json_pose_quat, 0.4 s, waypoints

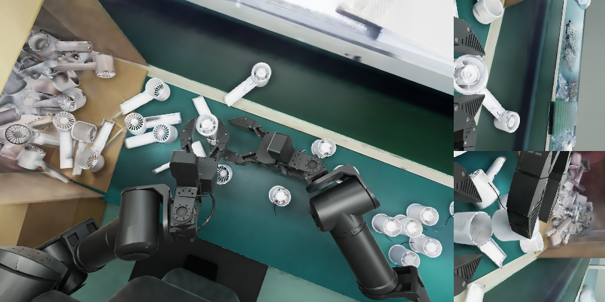R 352 79 75, 3 89 -45, 99 -9 -10, 73. L 353 125 148, 81 23 -54, 28 -96 0, 56. Camera 266 32 758, 7 4 -100, 36 -93 -1
{"right": {"position": [0.352, 0.079, 0.075], "rotation": [0.385, -0.645, -0.556, -0.356], "gripper": 0.073}, "left": {"position": [0.353, 0.125, 0.148], "rotation": [0.067, -0.868, -0.123, -0.476], "gripper": 0.056}}

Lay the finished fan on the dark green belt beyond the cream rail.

{"right": {"position": [0.349, 0.099, 0.049], "rotation": [0.382, -0.649, -0.555, -0.355], "gripper": 0.074}, "left": {"position": [0.354, 0.125, 0.148], "rotation": [0.067, -0.868, -0.122, -0.478], "gripper": 0.014}}
